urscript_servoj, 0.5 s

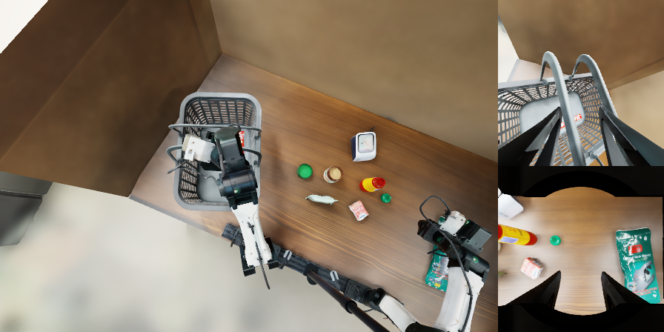R joints -9 81 69 -54 -3 -5, 329 -297 190, 41 -2 -91, -6 -100 0, 62. L joints 39 90 122 -76 -26 -55, 235 533 435, 25 74 -62, 91 5 42, 51. Camera 92 328 1199, 17 7 -98, 41 -91 0
servoj([-0.1642, 1.4152, 1.2001, -0.9372, -0.0449, -0.0862]) # right
rq_move(101) # right
servoj([0.6745, 1.5703, 2.1320, -1.3262, -0.4460, -0.9542]) # left
rq_move(128) # left

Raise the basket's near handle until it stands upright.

servoj([0.6280, 1.6078, 2.3804, -1.5432, -0.5015, -0.9661]) # left
rq_move(130) # left
